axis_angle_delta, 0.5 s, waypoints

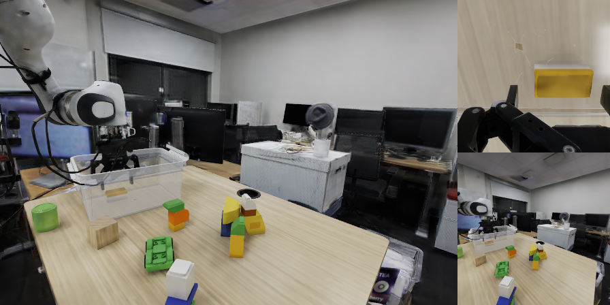R 491 140 47, 2 -1 -100, -96 26 -2, 87. Camera 135 -585 356, 79 57 -23, 59 -80 5

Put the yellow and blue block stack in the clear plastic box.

position: 2.9 -9.8 13.3; rotation: 0.37 0.80 0.46 1.4; gripper: 8.7
